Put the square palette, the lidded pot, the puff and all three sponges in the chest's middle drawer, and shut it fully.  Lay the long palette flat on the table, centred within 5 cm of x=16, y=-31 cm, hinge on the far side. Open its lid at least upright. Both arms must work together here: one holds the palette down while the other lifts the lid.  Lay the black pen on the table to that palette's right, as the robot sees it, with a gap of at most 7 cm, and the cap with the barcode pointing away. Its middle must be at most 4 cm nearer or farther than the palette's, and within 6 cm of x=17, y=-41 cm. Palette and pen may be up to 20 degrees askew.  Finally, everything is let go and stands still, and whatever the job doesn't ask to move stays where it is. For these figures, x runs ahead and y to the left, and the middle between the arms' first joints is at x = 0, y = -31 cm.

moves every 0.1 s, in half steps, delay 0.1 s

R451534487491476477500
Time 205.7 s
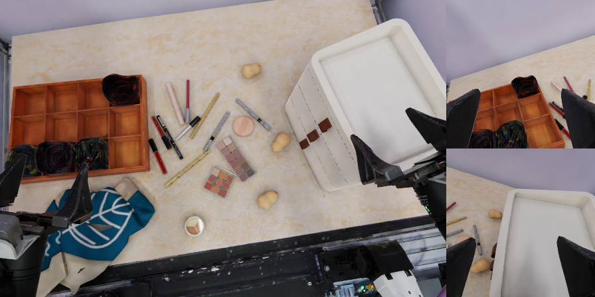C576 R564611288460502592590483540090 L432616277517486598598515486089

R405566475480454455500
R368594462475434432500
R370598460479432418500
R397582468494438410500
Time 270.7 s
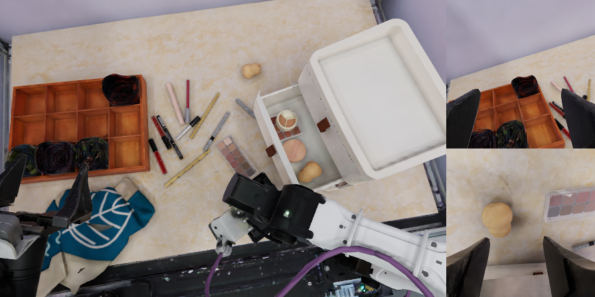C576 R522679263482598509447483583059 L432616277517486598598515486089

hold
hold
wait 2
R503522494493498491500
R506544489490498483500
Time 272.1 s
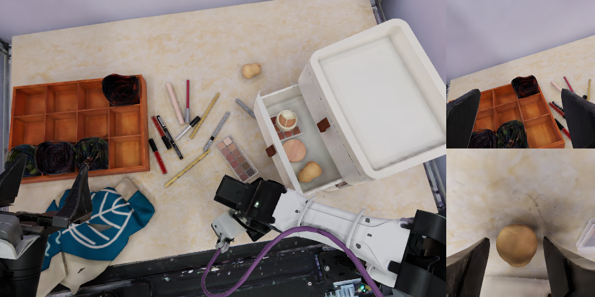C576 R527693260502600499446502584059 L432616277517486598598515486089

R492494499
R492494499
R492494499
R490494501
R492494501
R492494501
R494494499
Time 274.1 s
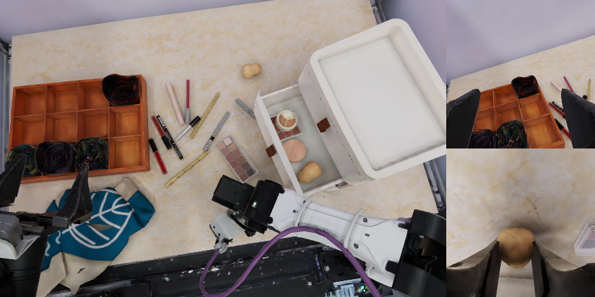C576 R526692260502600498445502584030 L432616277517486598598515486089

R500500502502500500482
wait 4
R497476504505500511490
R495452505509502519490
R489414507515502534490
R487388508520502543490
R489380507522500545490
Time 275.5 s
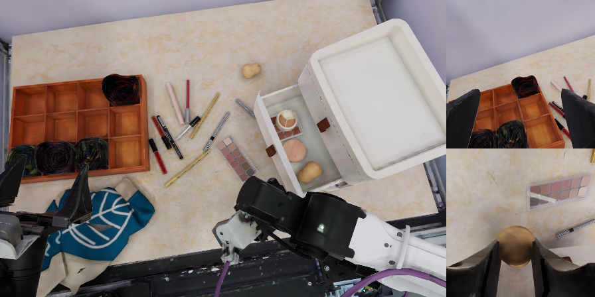C576 R521662263468593516451469581030 L432616277517486598598515486089

R558332530499524492490
R589378559495530481490
R614436580490534472490
R618518595485530466490
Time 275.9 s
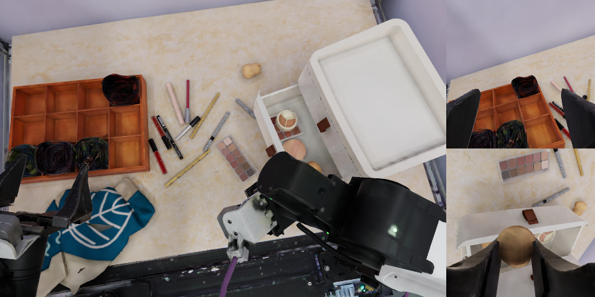C576 R527637272468592523464465587030 L432616277517486598598515486089

R608556598484520468490
R569572570482508473490
R538580544479500477490
R514588516475494478490
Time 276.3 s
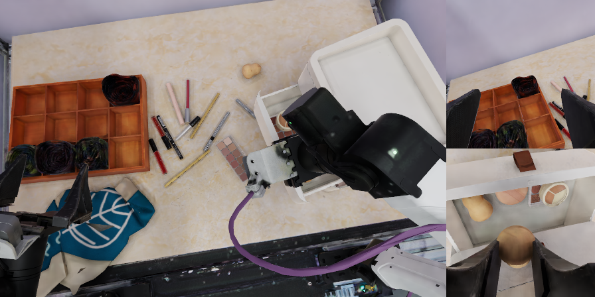C576 R542645286486597518471478593030 L432616277517486598598515486089

R506596503471494478490
R506596497471496478490
R506596497471498480490
R506570497478500485490
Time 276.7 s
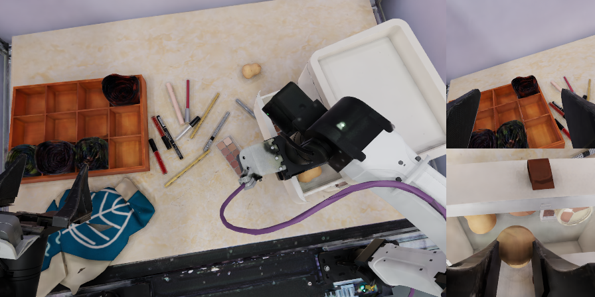C576 R542658286498600505467495594030 L432616277517486598598515486089

R508544497485500492490
R509520495492500499522
R509510495494500501522
R509510495494500499520
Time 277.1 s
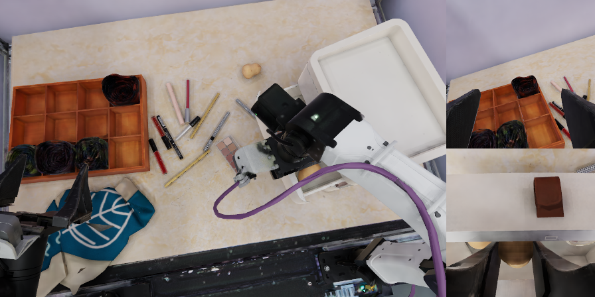C576 R541662286501600501466500594049 L432616277517486598598515486089

R511510493
R509510495
R507510495
R503506496
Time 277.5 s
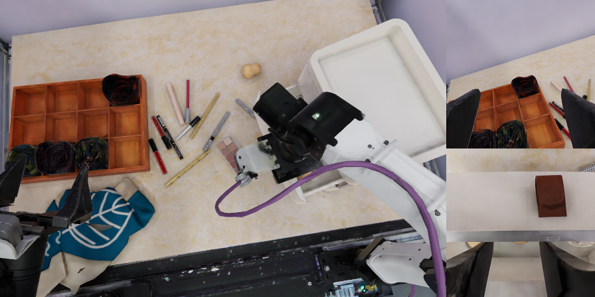C576 R542663286501600499466501594051 L432616277517486598598515486089

R500504498
hold
hold
hold
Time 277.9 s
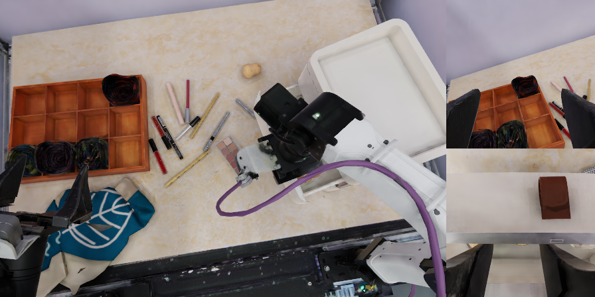C576 R542664286501600498466502594051 L432616277517486598598515486089

R498460502512500512500
R498420502525500522500
R494384511540506534500
R491358519551510541500
R474384559552536546500
R456416599550560549500
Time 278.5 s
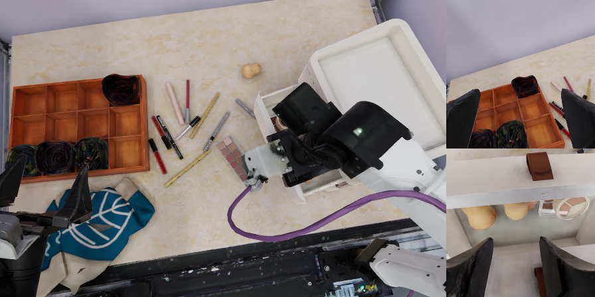C576 R542649286486598516470480593051 L432616277517486598598515486089

R440444639547584555505
R431456660549596557505
R428456672550602561506
R425448677554606564500
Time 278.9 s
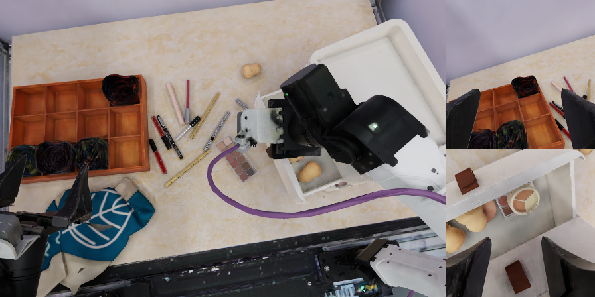C576 R535648303478590538510463592056 L432616277517486598598515486089

R429440680557610567500
R432432682559612569500
R435432679561614569500
R440432673561614569500
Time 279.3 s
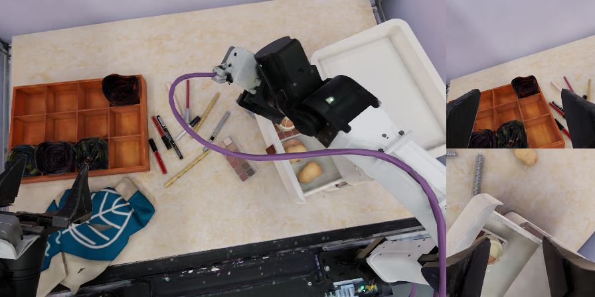C576 R526648326484576563559456568057 L432616277517486598598515486089

R445442660561614569506
R456452645563614569506
R467474619563614569505
R474488599563614567500
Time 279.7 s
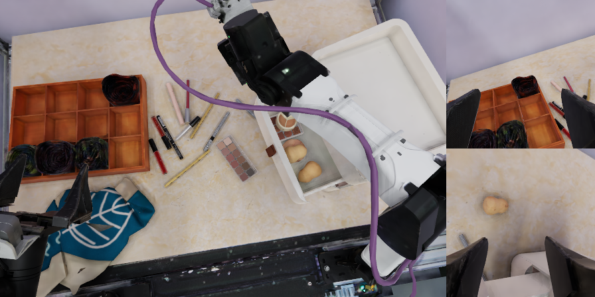C576 R521649347505559580591464520063 L432616277517486598598515486089

R486514571563612567500
R499532554565614568500
R511554534564612565500
R517564527564612563500
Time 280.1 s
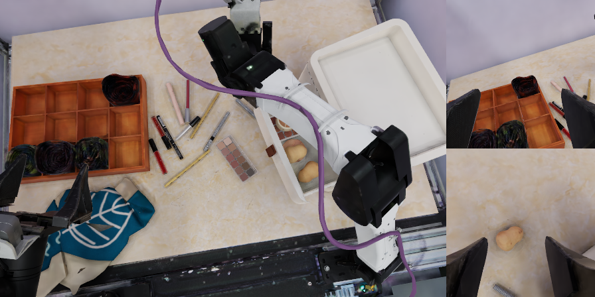C576 R520662355533548581594488468063 L432616277517486598598515486089

R516570516552590546500
R515574506541570528500
R513540496529546512500
R506500497523528505500
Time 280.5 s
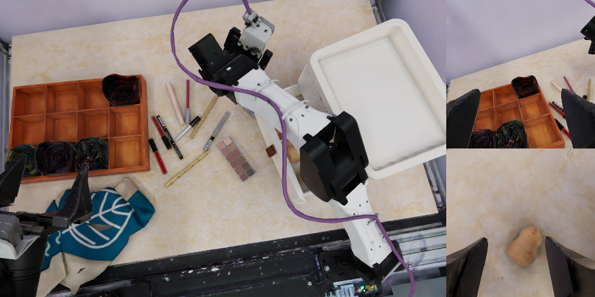C576 R523680357554546571577509436063 L432616277517486598598515486089

R500464500524518501500
R495444505524512501500
R493444507522508499500
R493448507520506499500
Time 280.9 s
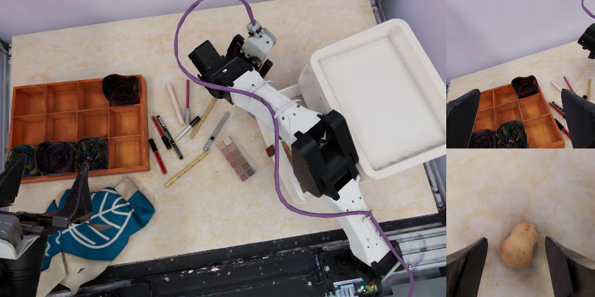C576 R524682356557545569573512433063 L432616277517486598598515486089

R493454505517506496500
R497462504514504498500
R501468506510504499500
R508488501
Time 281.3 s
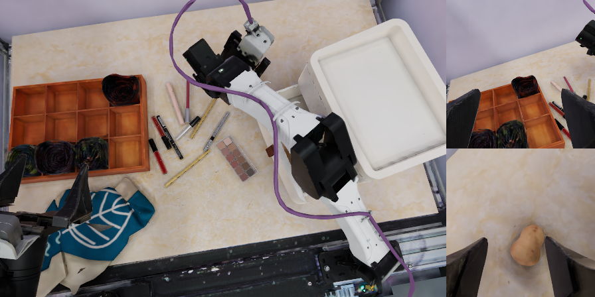C576 R522677357558540571572516432063 L432616277517486598598515486089

R508494501
R506496501
R504498501
hold
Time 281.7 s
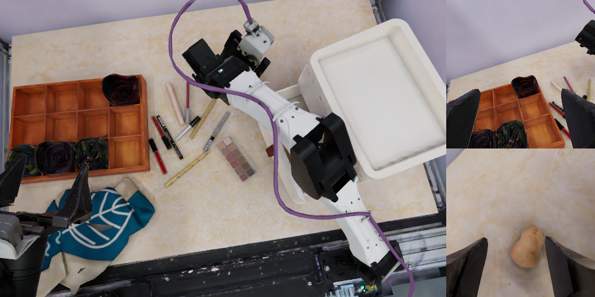C576 R522676357559539571572516432063 L432616277517486598598515486089

hold
R497522495494496497500
R493546491491492493500
R495564489489492492500
R499574490487494490500
R499564494489494492500
R497566495489496492500
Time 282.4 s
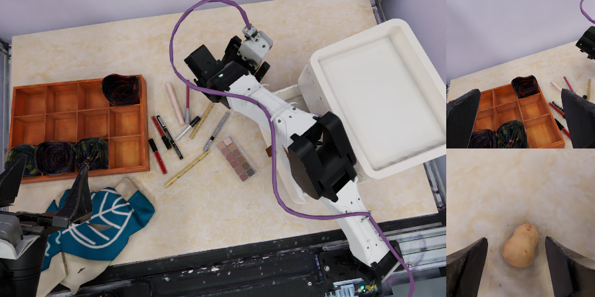C576 R523681356559539571573513433063 L432616277517486598598515486089

R499570492487496492500
R501572490487496492500
R501568492487496492500
R501566492487496492500
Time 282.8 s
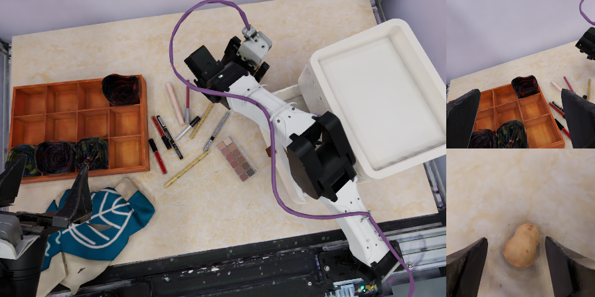C576 R523682356559539571573512433063 L432616277517486598598515486089

R501564492487496492500
R501564490487496492500
R501564492487496492500
R501564490487496492500
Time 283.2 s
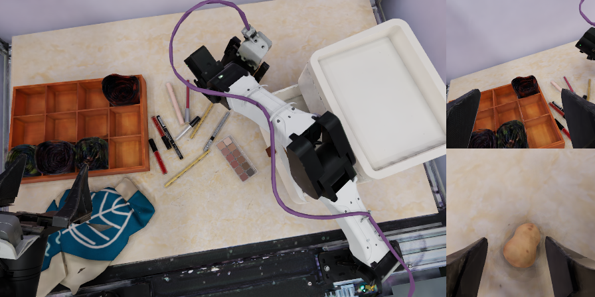C576 R523682356559539571573512433063 L432616277517486598598515486089

R501560490489498492500
R501542492490498497500
R497516495
R494498499
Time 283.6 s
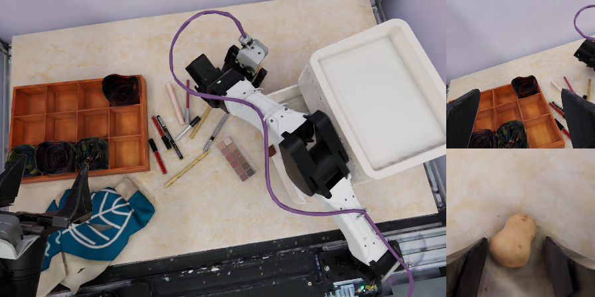C576 R524690355560539570574505433063 L432616277517486598598515486089

R494498499
R496498499
R496498499
R496498499
R496498499
R496498499
R496498499
R496498499
R496498499
R496496499500500502460
R496496501500500502460
R495496503501500504460
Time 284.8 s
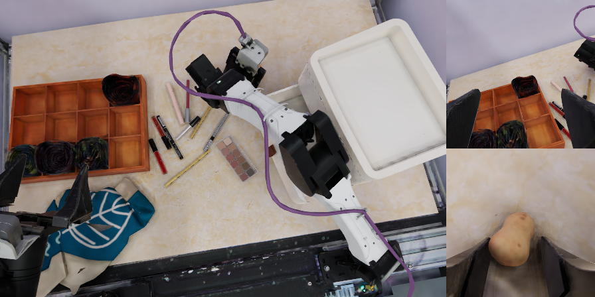C576 R524690354560540569575503433030 L432616277517486598598515486089

R493494507505500505482
R497496506506500503483
R497494506506500503483
R497496504
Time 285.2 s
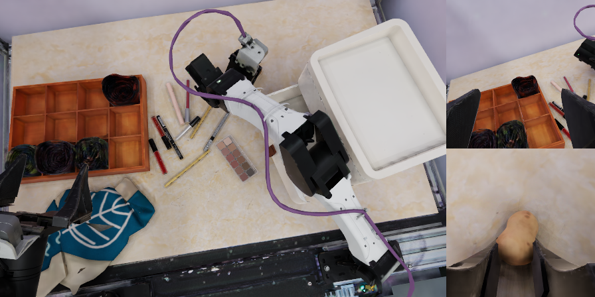C576 R523690355559541570575505434030 L432616277517486598598515486089

hold
R504498499
R506498497
R506498497
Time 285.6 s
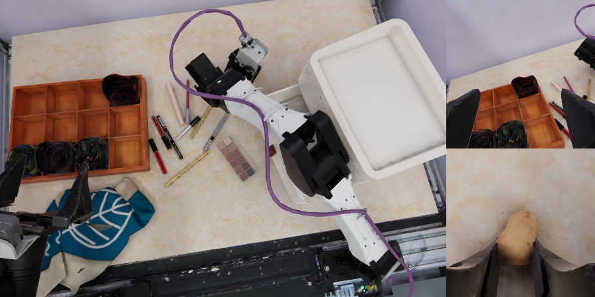C576 R523690355558541570575508434030 L432616277517486598598515486089

R506498497
R506498497
R505498497
R506498497
R506498497
R505498497
R505498497
R506498497
R504472499502502498490
R502446500508502501490
R499402504515502508490
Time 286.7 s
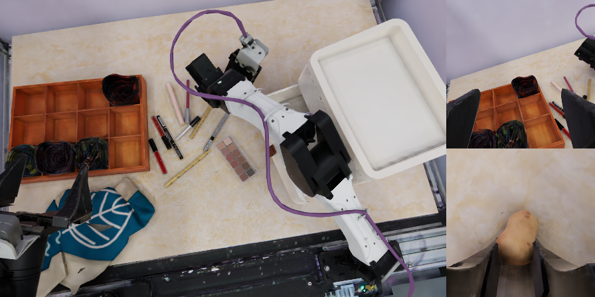C576 R523690354558542570575506434030 L432616277517486598598515486089

R492360511524502517490
R485320518529498520490
R483304522529492520490
R480318515512466500490
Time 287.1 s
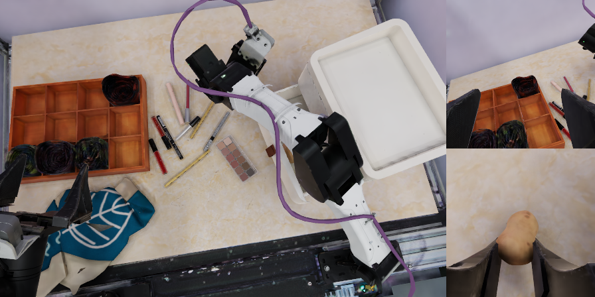C576 R523672355555539573575515435030 L432616277517486598598515486089

R475340509495440481490
R471364502479418463490
R465370505474406456490
R471384492472400452490
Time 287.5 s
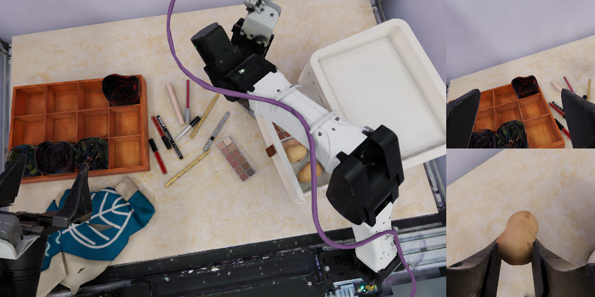C576 R521652353537542583592499460030 L432616277517486598598515486089

R477402477471396449490
R494428455469396447490
R504444444469396447490
R514464425467396445490
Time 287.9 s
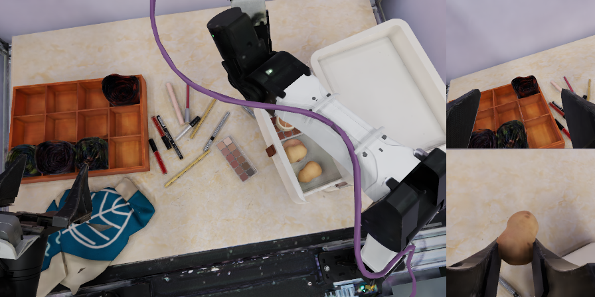C576 R520641346508552585596473508030 L432616277517486598598515486089

R516476411467394445490
R520488400465394447490
R523494394465394447490
R525498390465394449490
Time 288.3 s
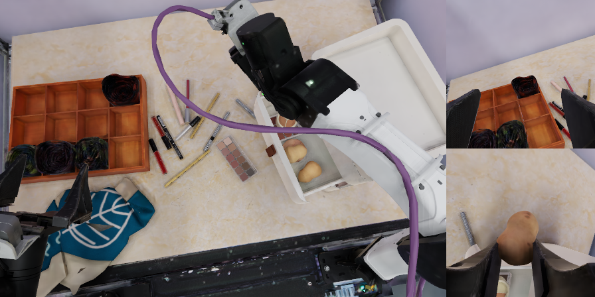C576 R524640330486569571570456557030 L432616277517486598598515486089

R528504387463394448490
R530508383463394448490
R533510379461396448490
R533512377461396448490
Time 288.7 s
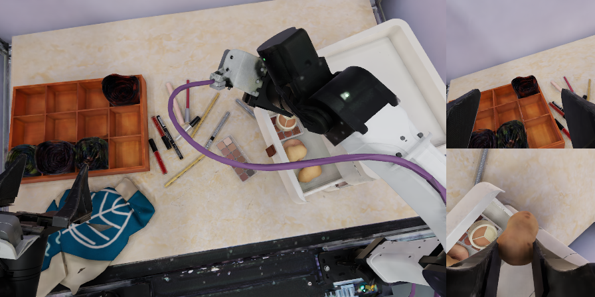C576 R530641312479586547522458588030 L432616277517486598598515486089

R533512375459398448490
R531534407459418458490
R529556439460440466490
R524576473463466477490
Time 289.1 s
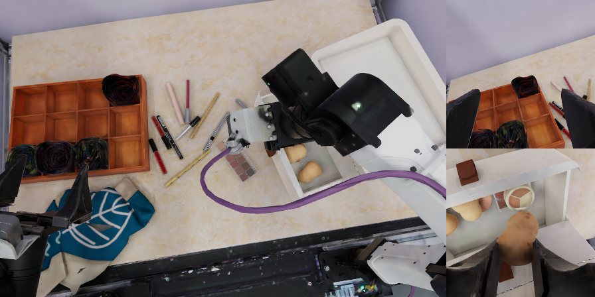C576 R537644297488597521476476594030 L432616277517486598598515486089

R519594493463480479490
R508604503464492481490
R499604506466496483490
R493572505475498492490
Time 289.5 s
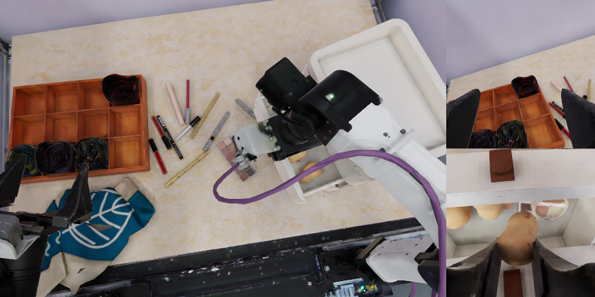C576 R541657295501600505467496594030 L432616277517486598598515486089

R489542507486500500490
R489520507493502505523
R489512507495502507523
R489512507495502507520
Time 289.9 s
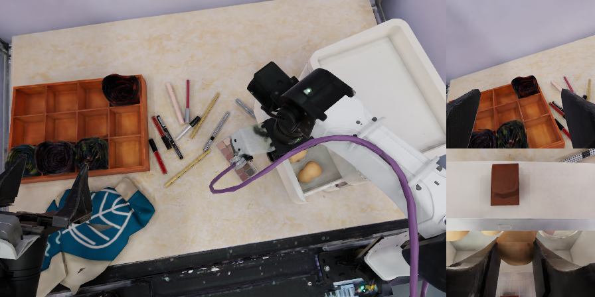C576 R541661295504600501466501594050 L432616277517486598598515486089

R489512507495502507500
R489512507497502506500
R491510507
R491508507
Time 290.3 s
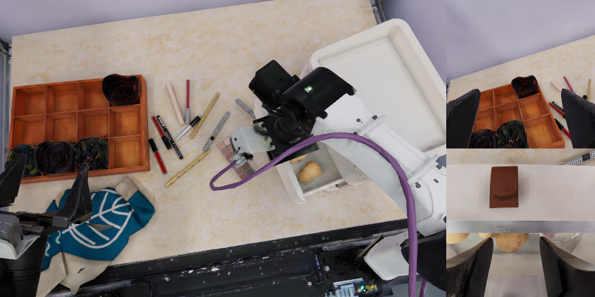C576 R540662295501600499467502594051 L432616277517486598598515486089

R495502505
R497500504
R500496502
R500496502
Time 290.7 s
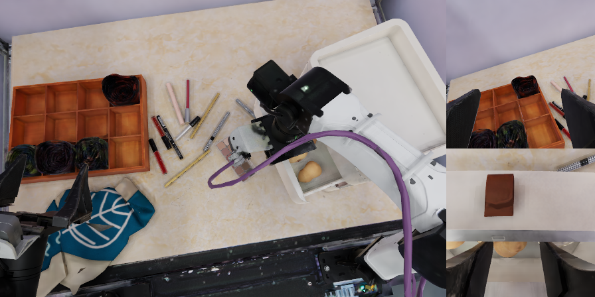C576 R539663295501600499467502594051 L432616277517486598598515486089

R500496502
R500496502
R500496502
R500496502
R500496502
R500496502
R500496502
R500496502
R500496502
R500452502513500510500
R500410502526500520500
R487388494533500511500
R472376484538500499500
R452426469525502465500
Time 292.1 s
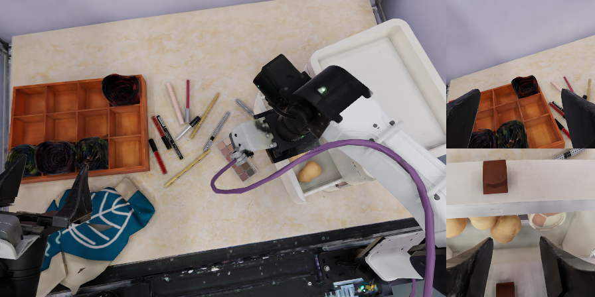C576 R537650297494599512467487594051 L432616277517486598598515486089

R438492449509504435500
R447548446501510421500
R460580452503512420500
R493580465503516436500
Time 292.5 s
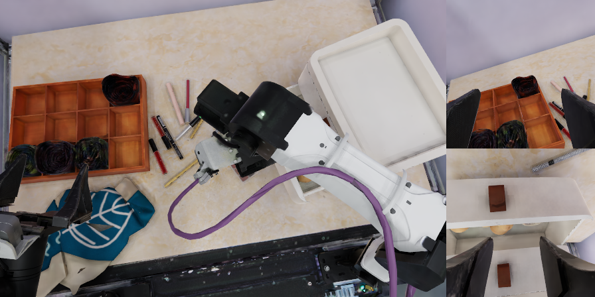C576 R523654290521597514461496592051 L432616277517486598598515486089

R507568479503516452500
R525552495504514470500
R536544505505510480500
R551526509506506485500
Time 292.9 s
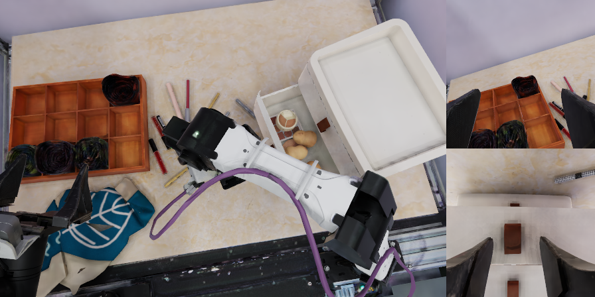C576 R522664287538592512465502594051 L432616277517486598598515486089

R565516515506504487500
R578500523508502489500
R583488530509500493500
R593478531509496491500
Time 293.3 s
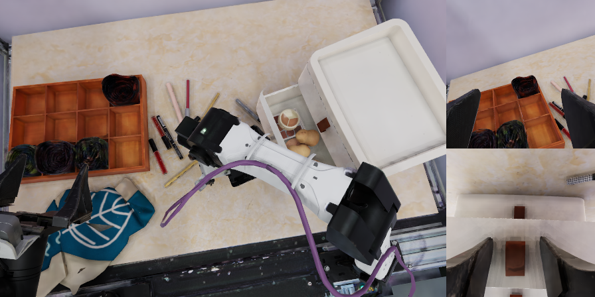C576 R530670289543590510469505595051 L432616277517486598598515486089

R596478534510496489500
R591480531510494487500
R583482528508492487500
R570484522508492489500
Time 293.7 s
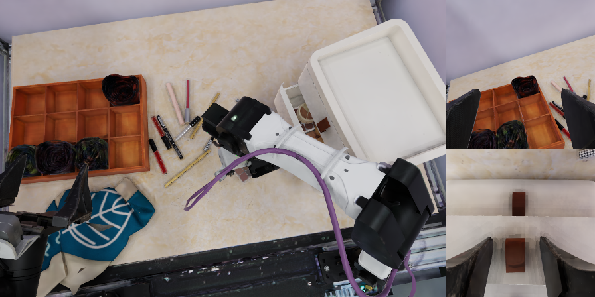C576 R542669293545589511470504595051 L432616277517486598598515486089

R560484518507492491500
R550484515507494491500
R547484513505494493500
R537484507505494493500
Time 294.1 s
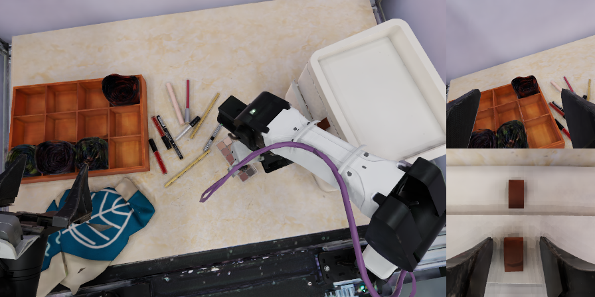C576 R547669296545589512469503595051 L432616277517486598598515486089

R530486502503494492500
R524486499505494491500
R523486497503496490500
R521486497503496492500
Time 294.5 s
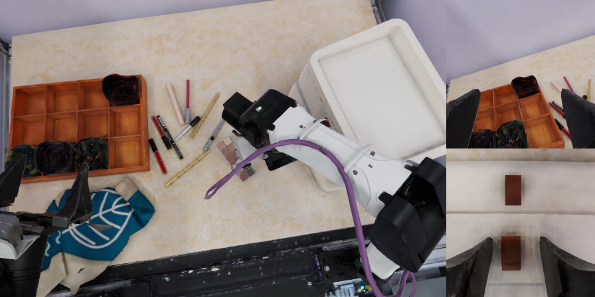C576 R549668297545589513468502595051 L432616277517486598598515486089

R521486495503496492500
R519488495503498492500
R515490496503498494500
R508494499
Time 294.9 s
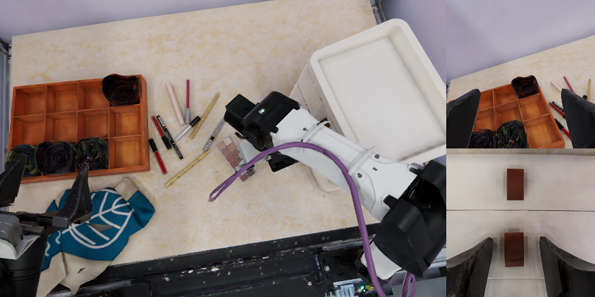C576 R550667297546588515467501594051 L432616277517486598598515486089

R506498499
R506498499
R506498499
R506498499
R506498499
R506498499
R506498499
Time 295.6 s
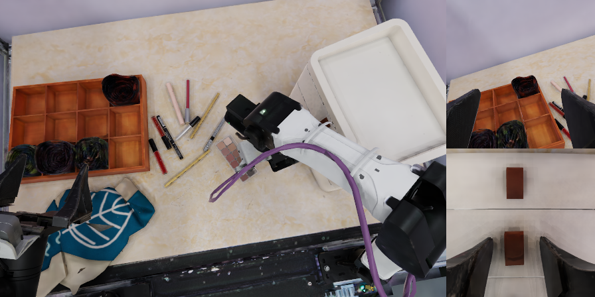C576 R551667297546587515467501594051 L432616277517486598598515486089

R504498499
R504498499
R504498499
R504498499
R504498499
hold
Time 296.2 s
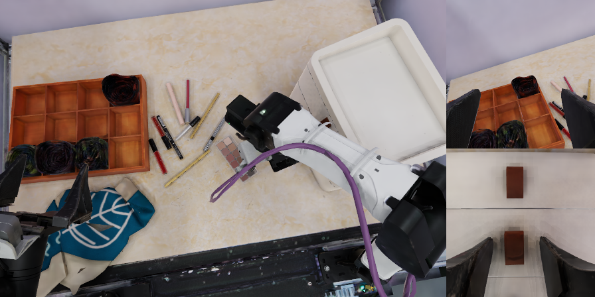C576 R551667297547587515467501594051 L432616277517486598598515486089

hold
hold
R464490497503494508500
R426482496508488517500
R405482533516510545508
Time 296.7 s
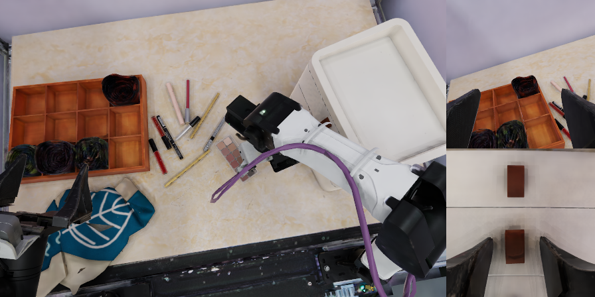C576 R551666296549586516465502594051 L432616277517486598598515486089

R384488577522534572508
R378502606525558596515
R379524616521570608510
R373544583517572611513
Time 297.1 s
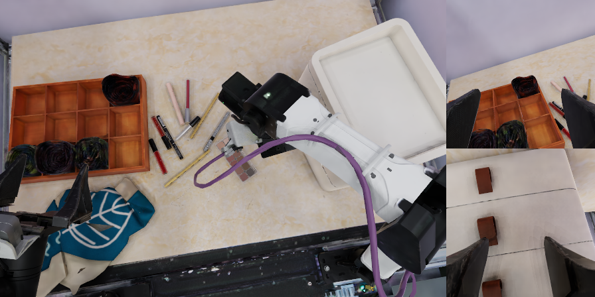C576 R543660308528593522485482597067 L432616277517486598598515486089

R359544555518570616507
R348538515524570620508
R348528487527572623500
R351508455533574628500
